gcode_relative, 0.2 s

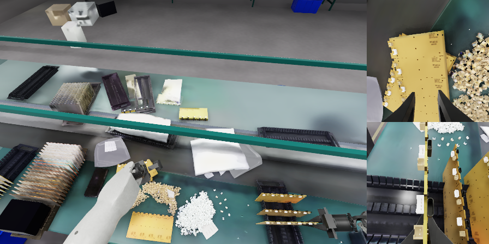R 325 -429 138, 9 79 -61, 99 -2 13, 2. L 567 266 95, 40 3 -91, -83 -40 -38, 26. Base. Camera 158 60 965, 66 0 -76, 0 -100 0

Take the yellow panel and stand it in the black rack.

T1 G91 G1 X0.8 Y-36.0 Z-14.9 A-0.9 B-0.5 C0.0 S0.0
T2 G91 G1 X19.3 Y39.4 Z-11.3 A-0.5 B7.6 C3.8 S27.1
